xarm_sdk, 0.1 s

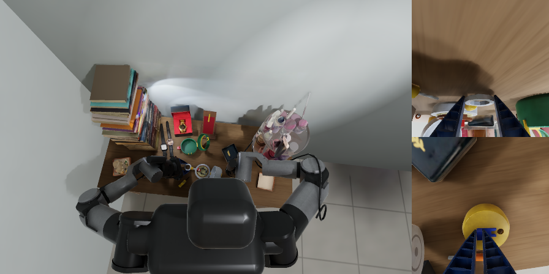R 244 -162 45, 0 0 -100, -28 -96 0, 8. L 301 104 17, 17 -53 -83, 95 31 -1, 39. Camera 70 10 1239, 32 -1 -95, 1 -100 1
right.set_servo_cartesian([244.4, -161.9, 45.0, -179.8, -0.2, -16.0])
right.set_gripper_position(64)
left.set_servo_cartesian([301.5, 103.9, 16.7, -179.6, 34.1, 108.5])
left.set_gripper_position(325)

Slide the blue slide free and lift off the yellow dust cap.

right.set_servo_cartesian([244.4, -161.8, 45.0, -179.8, -0.2, -16.0])
right.set_gripper_position(0)
left.set_gripper_position(223)
